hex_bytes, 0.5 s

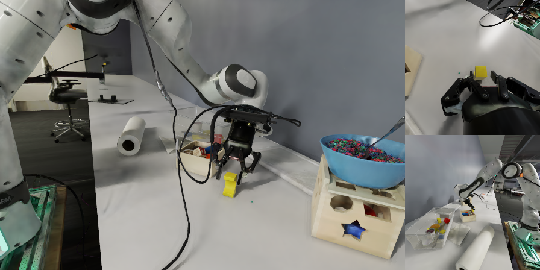R 86 320 566, -28 77 -58, -92 -4 39, 56. Camera 362, 1 32 95, 100 -4 0

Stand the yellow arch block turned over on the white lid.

80A7FA7F480F7FB7FA5DE
